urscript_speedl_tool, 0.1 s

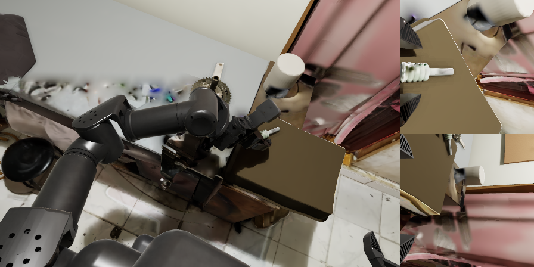R 531 614 28, -1 28 96, 100 1 0, 94. L 271 712 326, 64 70 32, 45 0 -89, 63. Camera 826, 8 91 41, 100 -9 0

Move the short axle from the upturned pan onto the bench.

speedl(in_tool([0.000, 0.000, 0.000, 0.00, 0.00, 0.00]), a=5) # right
rq_move(0) # right
speedl(in_tool([0.002, -0.006, 0.069, 0.00, 0.00, 0.00]), a=5) # left
rq_move(99) # left
